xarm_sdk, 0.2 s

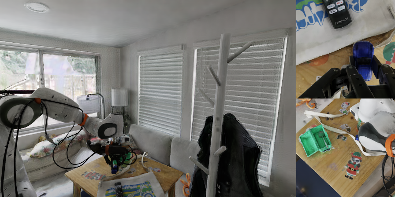R 465 44 69, -1 3 -100, -67 74 3, 31. Camera -36 -735 621, 70 71 -13, 71 -70 2
arm.set_servo_cartesian([464.7, 43.5, 69.3, 178.4, 0.6, -138.2])
arm.set_gripper_position(301)

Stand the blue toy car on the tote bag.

arm.set_servo_cartesian([471.8, -6.8, 70.3, 180.1, -0.3, -132.7])
arm.set_gripper_position(0)
